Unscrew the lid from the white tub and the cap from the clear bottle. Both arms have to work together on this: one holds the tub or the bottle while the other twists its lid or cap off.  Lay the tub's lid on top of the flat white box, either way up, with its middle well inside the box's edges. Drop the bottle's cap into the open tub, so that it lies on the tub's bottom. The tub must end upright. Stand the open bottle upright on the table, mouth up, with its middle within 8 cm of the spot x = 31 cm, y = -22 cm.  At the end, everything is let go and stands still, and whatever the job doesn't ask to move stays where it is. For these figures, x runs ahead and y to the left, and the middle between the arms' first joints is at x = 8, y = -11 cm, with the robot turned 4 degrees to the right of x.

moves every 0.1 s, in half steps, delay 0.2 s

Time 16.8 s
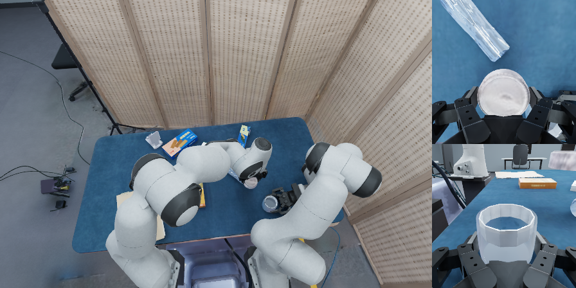C556 R564786345406526480479501598070e596656331 L540762369498600499599502513068e463637307

R500500500 L500500500500500500490
R523502506 L513500489
R527502509 L509502491
R527500509 L502502496
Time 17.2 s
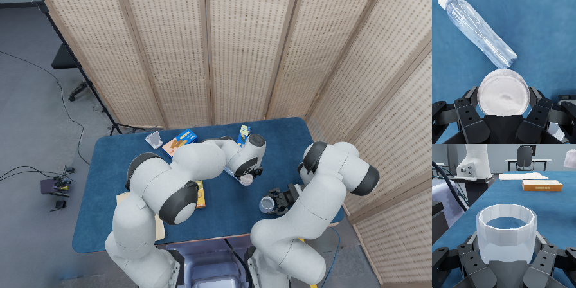C556 R561786343406525477476501597070e595656332 L536762372498600498600502508068e461636308

R527500509
R527500509
R525500509
R525486509 L483496508500502500490
R523474508 L464490518500508500490
